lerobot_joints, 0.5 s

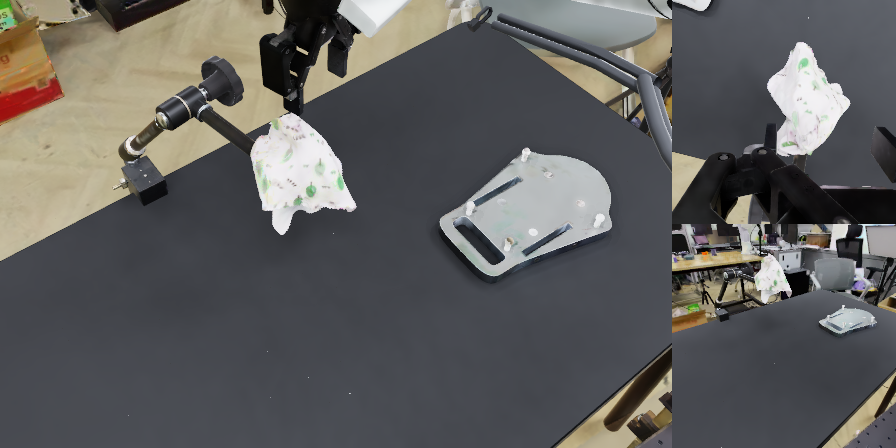R joints -8 5 10 -107 2 112 -23, 585 20 366, 1 2 -100, -39 92 2, 68. Camera 88 295 883, 51 -31 -80, -52 -86 0
{"j1.pos": -8.3, "j2.pos": 4.7, "j3.pos": 9.6, "j4.pos": -106.9, "j5.pos": 2.0, "j6.pos": 112.1, "j7.pos": -22.8, "grip.pos": 81}

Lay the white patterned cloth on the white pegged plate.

{"j1.pos": -7.0, "j2.pos": 8.9, "j3.pos": 9.9, "j4.pos": -101.0, "j5.pos": -0.2, "j6.pos": 109.8, "j7.pos": -18.8, "grip.pos": 80}
